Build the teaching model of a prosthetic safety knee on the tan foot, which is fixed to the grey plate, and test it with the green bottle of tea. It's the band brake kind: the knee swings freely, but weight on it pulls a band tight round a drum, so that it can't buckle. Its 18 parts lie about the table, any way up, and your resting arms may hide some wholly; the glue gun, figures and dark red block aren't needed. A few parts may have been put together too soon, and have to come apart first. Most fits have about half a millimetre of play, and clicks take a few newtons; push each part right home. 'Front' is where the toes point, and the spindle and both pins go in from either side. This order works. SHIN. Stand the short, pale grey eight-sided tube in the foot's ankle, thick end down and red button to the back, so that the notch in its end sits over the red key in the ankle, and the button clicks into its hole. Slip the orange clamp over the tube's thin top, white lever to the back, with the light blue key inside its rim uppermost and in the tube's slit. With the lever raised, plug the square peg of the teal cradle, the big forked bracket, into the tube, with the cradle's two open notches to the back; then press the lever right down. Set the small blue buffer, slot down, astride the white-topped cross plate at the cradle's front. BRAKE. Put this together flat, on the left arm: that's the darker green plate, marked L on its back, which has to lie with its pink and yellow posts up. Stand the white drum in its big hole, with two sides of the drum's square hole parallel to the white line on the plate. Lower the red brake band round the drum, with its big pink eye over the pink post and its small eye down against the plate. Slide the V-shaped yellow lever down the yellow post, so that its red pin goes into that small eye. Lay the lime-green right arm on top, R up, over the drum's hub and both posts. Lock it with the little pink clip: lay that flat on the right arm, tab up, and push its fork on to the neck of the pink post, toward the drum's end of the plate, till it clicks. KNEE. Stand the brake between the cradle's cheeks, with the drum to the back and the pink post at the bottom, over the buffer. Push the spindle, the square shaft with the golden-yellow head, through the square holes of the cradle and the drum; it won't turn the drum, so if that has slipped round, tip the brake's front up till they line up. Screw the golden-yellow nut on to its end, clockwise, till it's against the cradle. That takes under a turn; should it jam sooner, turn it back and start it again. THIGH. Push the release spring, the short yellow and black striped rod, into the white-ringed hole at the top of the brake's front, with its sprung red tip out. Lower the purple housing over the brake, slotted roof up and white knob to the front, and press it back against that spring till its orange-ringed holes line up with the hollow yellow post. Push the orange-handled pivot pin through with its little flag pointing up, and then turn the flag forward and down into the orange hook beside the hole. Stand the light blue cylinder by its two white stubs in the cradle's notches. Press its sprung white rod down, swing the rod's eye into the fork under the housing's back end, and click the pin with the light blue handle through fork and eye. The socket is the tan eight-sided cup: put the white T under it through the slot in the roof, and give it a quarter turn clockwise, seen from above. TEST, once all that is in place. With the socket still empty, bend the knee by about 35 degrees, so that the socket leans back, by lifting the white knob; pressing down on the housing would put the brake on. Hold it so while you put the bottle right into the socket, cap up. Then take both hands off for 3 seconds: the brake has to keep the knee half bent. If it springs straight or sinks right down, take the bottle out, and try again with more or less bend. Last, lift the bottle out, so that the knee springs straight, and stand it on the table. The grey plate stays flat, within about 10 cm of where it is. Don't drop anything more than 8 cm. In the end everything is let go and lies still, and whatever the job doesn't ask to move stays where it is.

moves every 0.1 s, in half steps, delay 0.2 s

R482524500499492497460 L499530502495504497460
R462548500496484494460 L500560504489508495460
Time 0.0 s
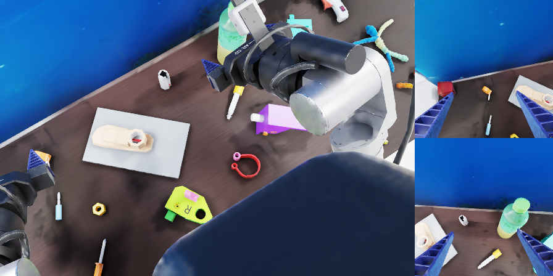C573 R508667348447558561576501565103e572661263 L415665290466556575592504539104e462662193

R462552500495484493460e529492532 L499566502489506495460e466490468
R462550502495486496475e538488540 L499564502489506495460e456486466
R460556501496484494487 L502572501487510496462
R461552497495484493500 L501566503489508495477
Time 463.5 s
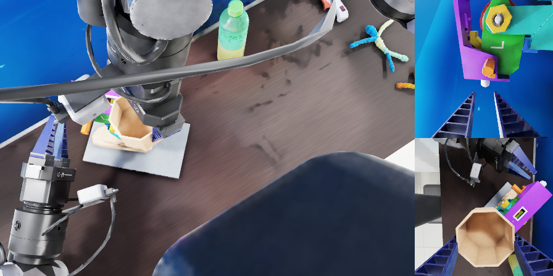C573 R476640300475595480442503582075e554577319 L436667312516482597507598517033e455659186

R459520540
R468516534
R476518526501502498490
R483520521
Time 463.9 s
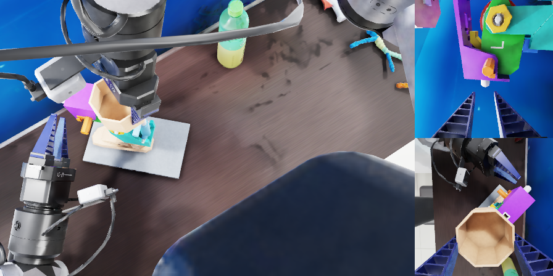C573 R469642307475595479442502581075e548578317 L436667312516482597507598517033e455659186

R486518515e480520495
R489514515e484520497
R489510508
R491508509
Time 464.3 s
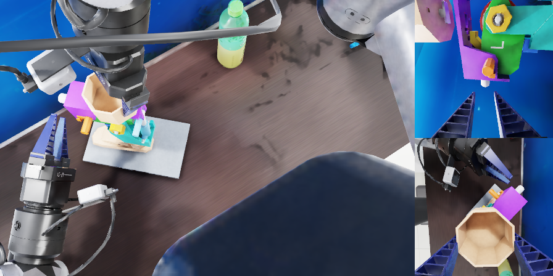C573 R464646311476595480443502582075e542581316 L436667312516482597507598517033e455659186

R494508508
R494508508
R494510508
R494510508
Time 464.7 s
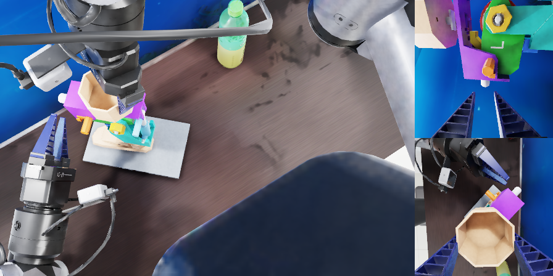C573 R462647313476595480443502582075e540583315 L436667312516482597507598517033e455659186

R497506505
hold
hold
hold
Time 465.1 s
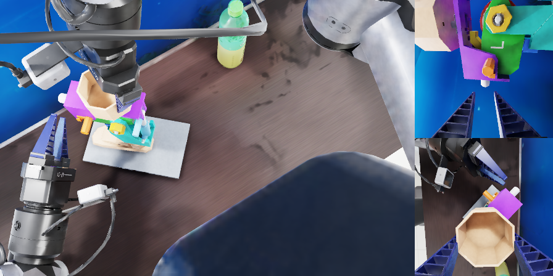C573 R461648314476595480443503582075e539584315 L437667312516482597507598517033e455659186

R503502504499500497490
R504504506498500495490
R503506504
R500504500
R500506500
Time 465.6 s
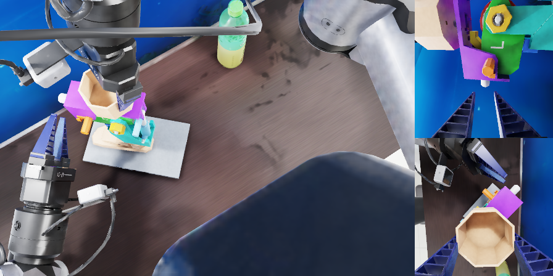C573 R462649314478595480443504582075e538584314 L437667312516482597507598517033e455659186

R500508500
R500510500
R500508500
R501508498
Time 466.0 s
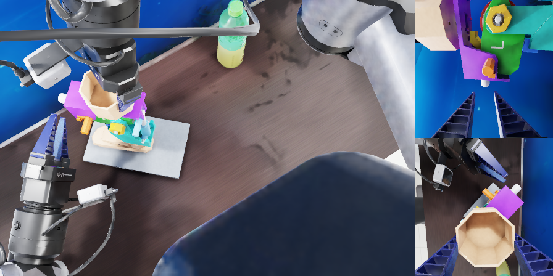C573 R462650315478595479443505582075e538584314 L437667312516482597507598517033e455659186

R501510498
R502510501
R502508501
R500506500
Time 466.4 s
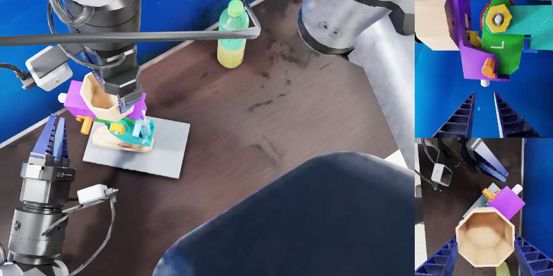C573 R462651314478595479443505582075e538585315 L437667312516482597507598517033e455659186

hold
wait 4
R500502500501518503490
R500502500501534503490
R504502500502538501490
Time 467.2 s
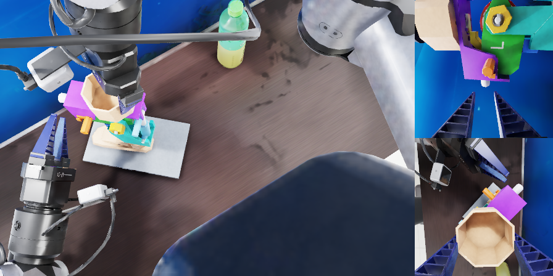C573 R462652314478595479443505582075e538586315 L437667312516482597507598517033e455659186

R504502500503538499490
R504500502503536499490
R504500502503536499490
R504500502503538499490
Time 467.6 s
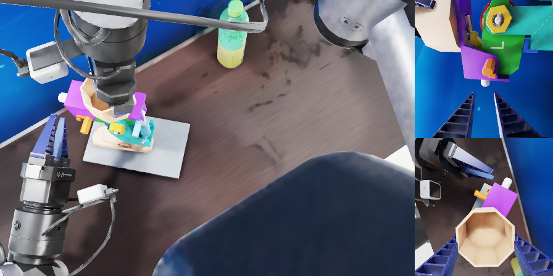C573 R461653314471595488471503596075e542584316 L437667312516482597507598517033e455659186

R504500502503538499490
R504500502503538499490e502504501
R504502502503538499490e500506500
R504502497501538498490
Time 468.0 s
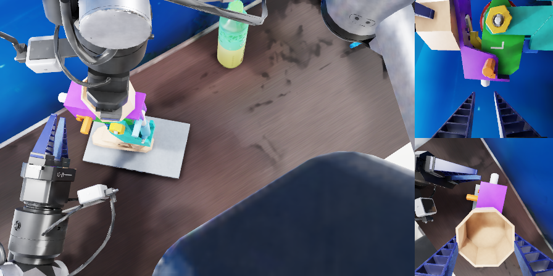C573 R461653315470595498500502600075e543582317 L437667312516482597507598517033e455659186

R503500499501538498490
R504500500503536499490
R504502500503536499490
R503502499502538496490
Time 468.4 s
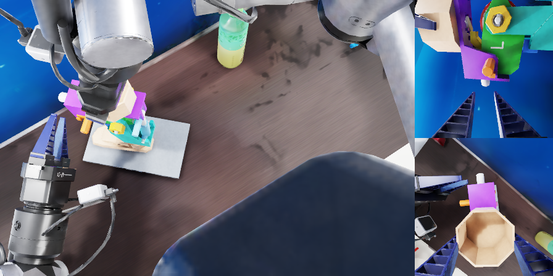C573 R461653315470595508529501596075e542582316 L437667312516482597507598517033e455659186

R504500500502538496490
R504500502504538497490
R504502500503538499490
R504502500503538499490e482508491
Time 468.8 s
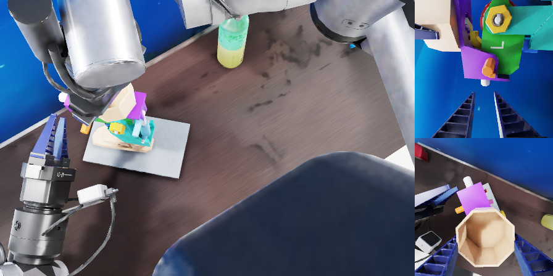C573 R461653315474595515551500586075e540581315 L437667312516482597507598517033e455659186

R505500503502538496490e480510490
R503500499501538498490
R504500502503540499490
R504502502501522498490
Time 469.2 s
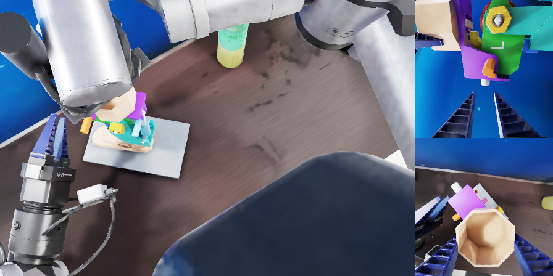C573 R461653315481595524576499565075e535581313 L437667312516482597507598517033e455659186

hold
hold
hold
hold
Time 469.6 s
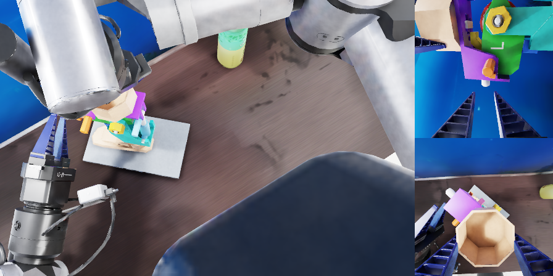C573 R461653315484595527584499554075e533581311 L437667312516482597507598517033e455659186

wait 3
R503500499501500498529
R503500499501500498529
R502500501500500500525
R500496500500500500507
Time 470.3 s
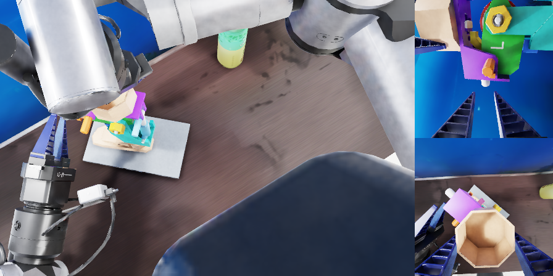C573 R462653315484595527584498554078e533581311 L437667312516482597507598517033e455659186

hold
hold
hold
hold
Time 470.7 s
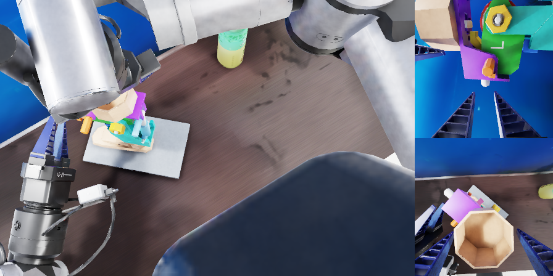C573 R462653315485595527584498554102e533580311 L437667312516482597507598517033e455659186

R503476493
R509454486
R512442493503500504500
R516444499
R532450517508502506500
R542456533514502509500
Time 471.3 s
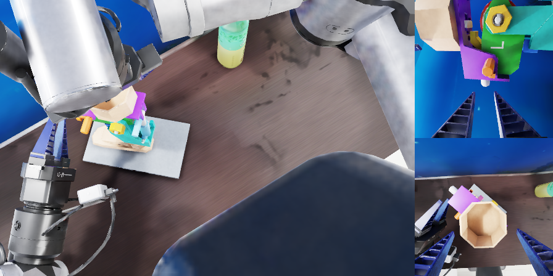C573 R464644313484595528584498554102e535576311 L437667312516482597507598517033e455659186

R538470532512500508500
R540480532514498509500
R546484542517500510500
R547488540515500510500
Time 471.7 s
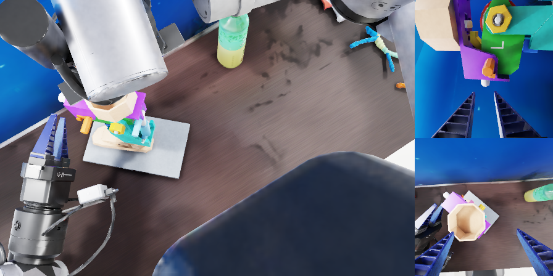C573 R471636319480591535584498554102e545572314 L437667312516482597507598517033e455659186

R544514534514498509487
R545538535515500511487 Le488496497
R544544528514500509492 Le488496497
R542548524514500509500
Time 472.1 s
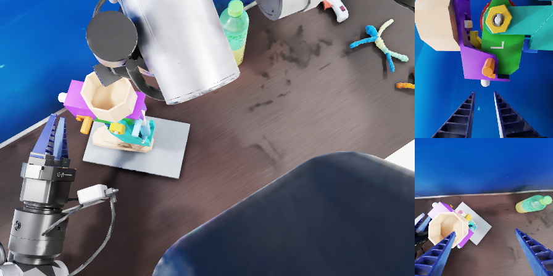C573 R480636327472585546584499554095e558572318 L436667312516482597507598517033e455659186

R539554525514500509500
R544564523513498506500
R527540513507498503500
R530542512506500505500
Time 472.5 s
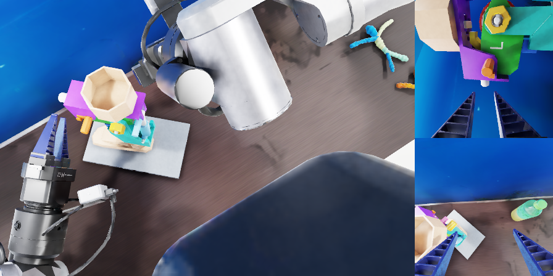C573 R488645333467577555584499553091e568577320 L437668312517482597507598517033e454659186

R531546524513500511500e542544505
R547566522513500506500e547556503
R530544512507502503500
R532544513506502505500 L503498508
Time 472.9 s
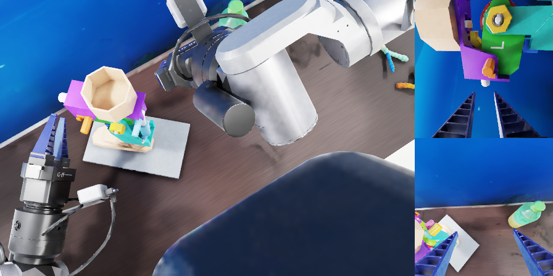C573 R493654338462570561584499554091e576583321 L437667312516482597507598517033e453659186

R533546523513500511500 L504496515500502500500
R550568522513500506500 L507496519
R531544510505500503500 L506500512
R530544512505500503500 L504500511
